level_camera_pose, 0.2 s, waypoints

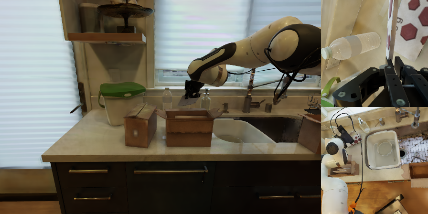R 160 260 1024, -35 77 54, 42 64 -64, 11. Camera 434, 0 30 95, 100 0 0
R540565506465577554542564436011

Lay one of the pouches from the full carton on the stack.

R540567506465577554542564436000
